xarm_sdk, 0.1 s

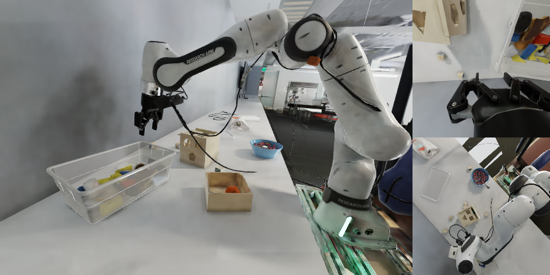R 754 -3 155, 22 -13 -97, 14 99 -10, 74. Camera 328 621 358, 25 -93 -29, -96 -28 6
arm.set_servo_cartesian([754.0, -3.5, 155.5, -174.1, 13.6, 173.3])
arm.set_gripper_position(713)

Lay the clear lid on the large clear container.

arm.set_servo_cartesian([750.7, -53.2, 154.3, -171.1, 15.7, 166.5])
arm.set_gripper_position(719)
